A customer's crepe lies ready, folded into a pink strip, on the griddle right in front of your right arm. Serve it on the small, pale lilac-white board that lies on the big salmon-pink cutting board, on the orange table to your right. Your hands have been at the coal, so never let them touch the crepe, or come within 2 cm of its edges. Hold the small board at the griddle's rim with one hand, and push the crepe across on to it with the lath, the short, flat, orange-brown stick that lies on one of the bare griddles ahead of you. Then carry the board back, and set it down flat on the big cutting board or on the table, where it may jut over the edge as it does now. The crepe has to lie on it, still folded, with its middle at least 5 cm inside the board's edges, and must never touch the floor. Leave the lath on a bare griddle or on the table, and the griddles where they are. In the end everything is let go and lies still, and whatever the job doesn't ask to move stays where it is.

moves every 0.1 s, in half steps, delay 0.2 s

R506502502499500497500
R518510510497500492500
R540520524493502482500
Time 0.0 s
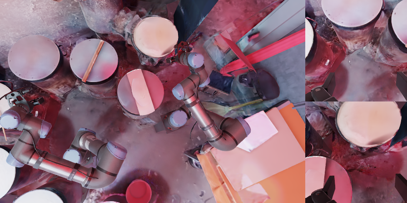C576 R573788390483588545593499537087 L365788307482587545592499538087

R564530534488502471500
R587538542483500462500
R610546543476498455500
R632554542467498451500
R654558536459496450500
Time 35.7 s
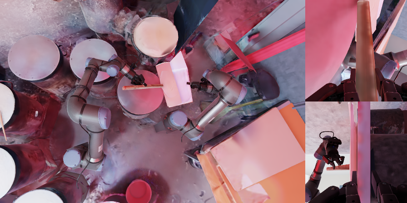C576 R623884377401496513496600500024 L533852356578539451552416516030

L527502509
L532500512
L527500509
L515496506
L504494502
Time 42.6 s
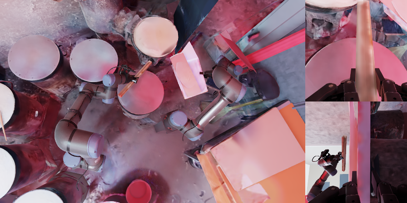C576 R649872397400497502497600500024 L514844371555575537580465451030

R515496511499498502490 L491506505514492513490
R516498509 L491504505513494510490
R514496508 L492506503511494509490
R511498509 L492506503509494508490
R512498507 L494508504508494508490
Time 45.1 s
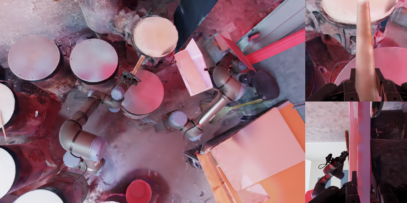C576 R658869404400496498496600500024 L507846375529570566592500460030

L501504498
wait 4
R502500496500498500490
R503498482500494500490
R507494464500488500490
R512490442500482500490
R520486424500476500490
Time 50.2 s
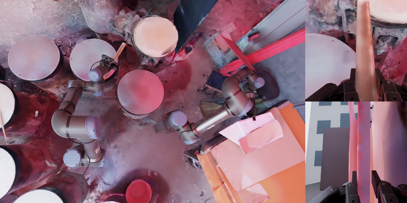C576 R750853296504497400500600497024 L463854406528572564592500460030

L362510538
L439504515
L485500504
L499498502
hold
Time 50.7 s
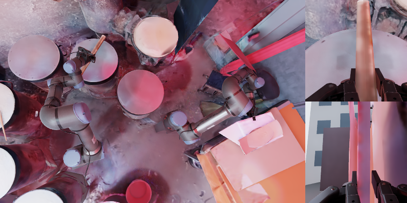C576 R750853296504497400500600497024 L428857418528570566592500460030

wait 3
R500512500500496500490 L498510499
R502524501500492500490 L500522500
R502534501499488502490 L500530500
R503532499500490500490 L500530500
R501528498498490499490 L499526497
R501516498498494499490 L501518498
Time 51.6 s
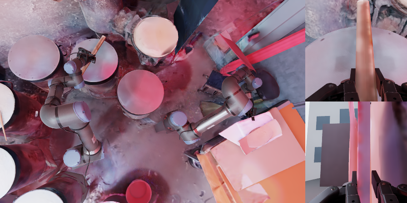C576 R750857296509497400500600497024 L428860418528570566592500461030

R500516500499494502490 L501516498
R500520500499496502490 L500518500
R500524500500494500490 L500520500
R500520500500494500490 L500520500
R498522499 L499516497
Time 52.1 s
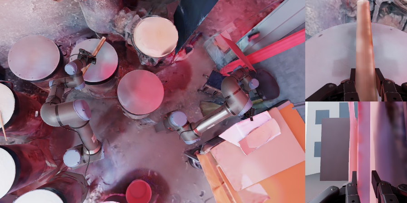C576 R750861296514497401501600497024 L428864418528570566592500461030

R500518500500496500490 L499516497
R501516498500496500490 L501514498
R501516498 L500514500
R501510498 L500508500
R500510500 L498508499
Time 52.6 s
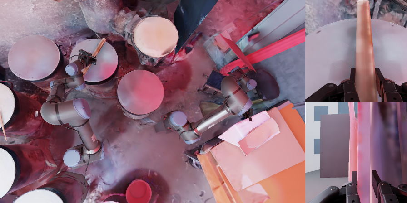C576 R750865296517497402501600497024 L428868418528570566592500461030

R500512500 L501508498
R500514500502498501490 L501508498
R498512499 L501508498
R498510499 L500508500
R500508500 L500508500
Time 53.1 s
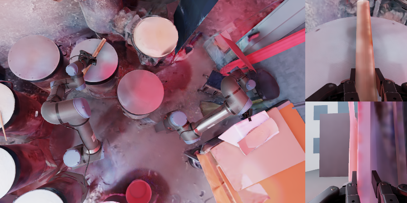C576 R750867296518498402501600498024 L428869418528570566592500461030

R500508500 L500506500
R501508498 L500504500
R501508498 L500504500
R501510498 L500506500
R500510500 L500506500
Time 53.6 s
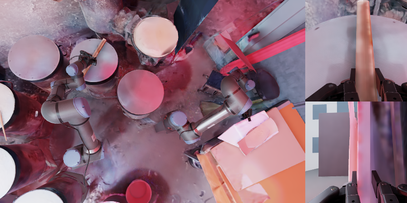C576 R750868296518498402501600498024 L428871418528570566592500461030

R500510500502500501490 L501506498
R501510498 L501506498
R501508498 L499504497
R499506497 L500506500
R499508497 L500506500
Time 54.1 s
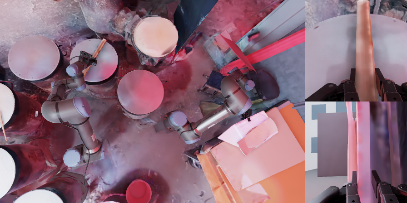C576 R750869296518499402500600499024 L428872418528570566592500461030

R499510497502500501490 L500506500
R501508498
R499506497
hold
hold
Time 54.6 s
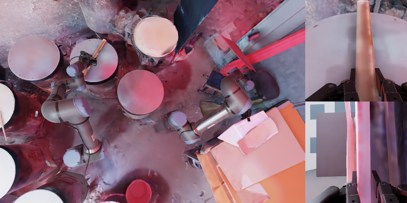C576 R750870296518500402500600500024 L428873418528570566592500461030

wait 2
R501502498499500502526 L500500500501500498526
R501502498499500502526 L500502500501500498526
R501502498500500500526 L500502500500500500526
R500502500500500500519 L498500499500500500518
R500502500500500500506 L500500500500500500506
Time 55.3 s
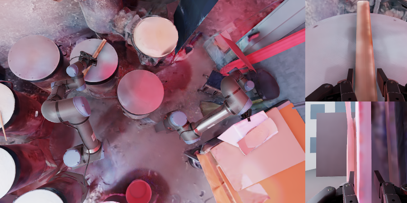C576 R750870296518500402500600500037 L428873418528570566592500461043

hold
hold
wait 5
R497500512 L499488497
R496500524 L498478495
R494500534 L496470494
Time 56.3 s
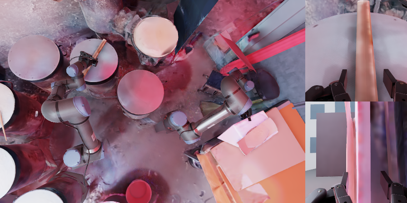C576 R750870296518500402500600500050 L428873418528570566592500461055

R496500529 L496478494
R494500528 L496478494
R496500529 L497476492
R494500534 L497470492
R495500526 L497478492
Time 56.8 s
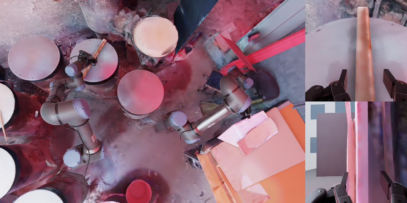C576 R749870302518500402500600500050 L427867417528570566592500461055

R494498528 L495478491
R494498528 L494478489
R495498533 L494474489
R495498526 L496480489
R495492526 L495480487
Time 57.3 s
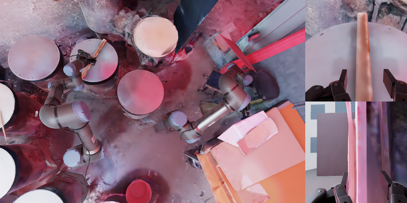C576 R748870308518500402500600500050 L427862415528570566592500461055

R495486526 L494478484
R496480529 L492474483
R497484523 L494480489
R498480521 L494480489
R497474518 L495480487
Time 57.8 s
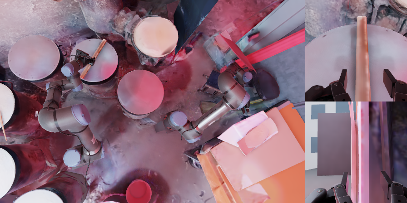C576 R747868314518500402500600500050 L425856413528570566592500461055

R498468521 L494474484
R497474516 L495480487
R498486510 L496490494
R500492504
R501496503
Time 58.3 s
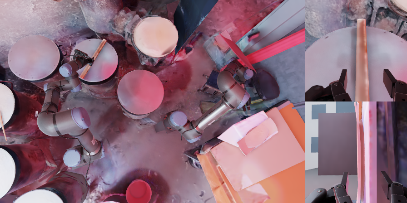C576 R746863317518500402500600500050 L424852410528570566592500461055

R501496503
hold
hold
hold
hold
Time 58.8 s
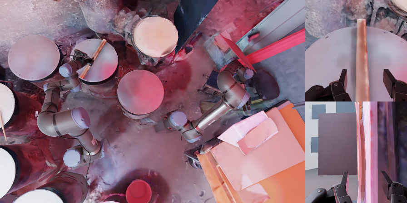C576 R746863317518500402500600500050 L424851410528570566592500461055

hold
hold
hold
hold
hold
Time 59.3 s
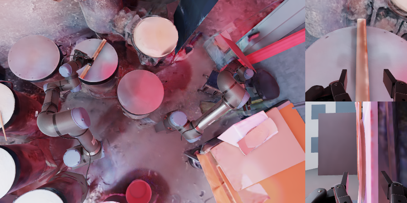C576 R746863318518500402500600500050 L424852410528570566592500461055

hold
hold
hold
hold
hold
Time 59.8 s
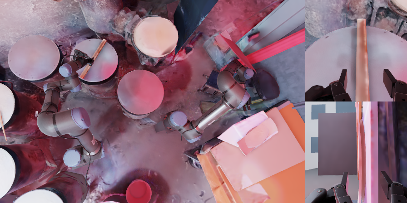C576 R746863318518500402500600500050 L424852410528570566592500461055

done
